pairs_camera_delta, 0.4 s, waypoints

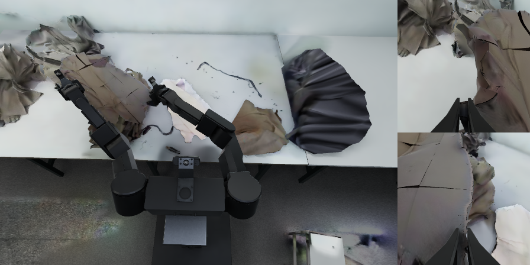R -258 -219 1140, -67 -29 68, 66 -66 37, 9. L -671 -234 1087, -58 -32 75, 74 -58 33, 9. Camera 1194, 0 -50 -87

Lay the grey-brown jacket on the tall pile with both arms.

R: position x=-5 y=+11 z=+7 rotation rx=-0.6 ry=+0.3 rz=-1.3 grip=-9 | L: position x=+3 y=+6 z=+21 rotation rx=-1.6 ry=+1.6 rz=-0.3 grip=-9
